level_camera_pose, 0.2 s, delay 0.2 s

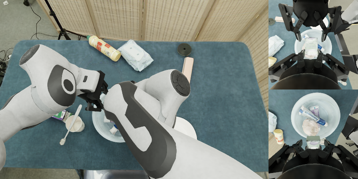R -56 647 200, -51 85 11, -19 1 -98, 85. L -108 649 209, 46 88 -9, -19 0 -98, 46. Camera 851, 0 93 37, 100 0 0
R486662300449585511481501402085 L473662302546588491481500402046

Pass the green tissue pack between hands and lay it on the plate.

R485662300448585510481500402085 L473662302546588491481500402006
